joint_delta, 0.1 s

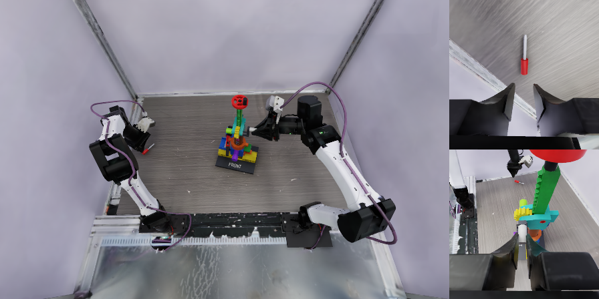R joints 17 69 70 -27 -54 -23, 268 -83 317, 25 93 -25, 97 -26 2, 13. L joints 24 112 87 -57 12 61, 353 453 65, 20 -15 -97, -61 -79 -1, 36. Camera -164 11 956, 49 2 -87, -1 -100 -3

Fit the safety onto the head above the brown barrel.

R500500500500500500487 L499501497503503500501
